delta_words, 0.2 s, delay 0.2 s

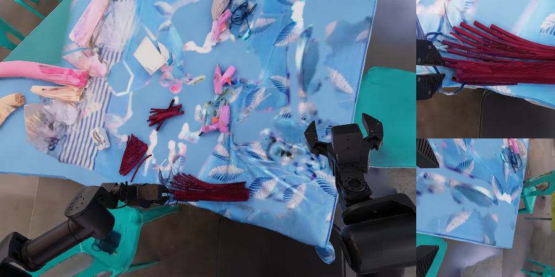R 47 720 187, -6 61 79, 100 2 6, 108. L -551 838 -17, 3 100 1, 0 1 -100, 12. Camera 865, -40 90 20, 91 41 0

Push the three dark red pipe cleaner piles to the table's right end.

L right 33 down 5 near 1 tipaway 0 close 1
